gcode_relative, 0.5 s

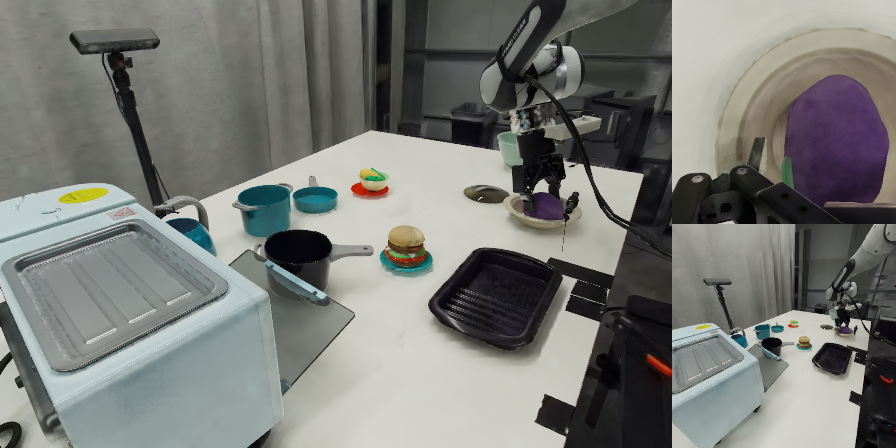R 374 -438 36, -31 15 -94, 41 91 1, 88. Camera 294 502 435, 50 -74 -46, -84 -55 -3

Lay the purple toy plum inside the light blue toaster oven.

G91 G1 X0.5 Y0.3 Z0.5 A0.1 B0.1 C0.1 S87.8
